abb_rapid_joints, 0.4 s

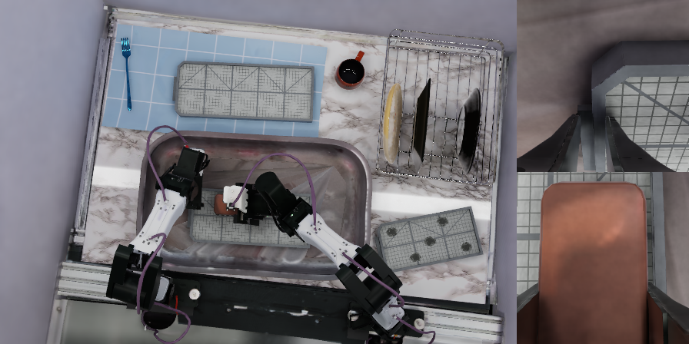R joints 50 117 70 4 -34 -29, 251 133 45, -5 84 -54, 100 7 0, 53. L joints -11 93 54 -45 -1 -14, 247 256 28, 10 1 -99, 7 -100 0, 16. Camera 148 55 1505, 14 2 -99, 13 -99 0
T_ROB_R: MoveAbsJ [50.5,116.8,70.5,4.4,-34.3,-28.7], vmax, fine, tool0;
T_ROB_R: g_MoveTo 52.6;
T_ROB_L: MoveAbsJ [-11.5,92.8,53.8,-44.7,-0.5,-14.0], vmax, fine, tool0;
T_ROB_L: g_MoveTo 15.7;

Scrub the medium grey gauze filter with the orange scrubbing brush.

T_ROB_R: MoveAbsJ [43.5,109.7,61.6,-1.2,-38.9,-36.2], vmax, fine, tool0;
T_ROB_R: g_MoveTo 11.2;
T_ROB_L: MoveAbsJ [-11.8,94.9,53.2,-43.8,0.0,-14.4], vmax, fine, tool0;
T_ROB_L: g_MoveTo 0.0;
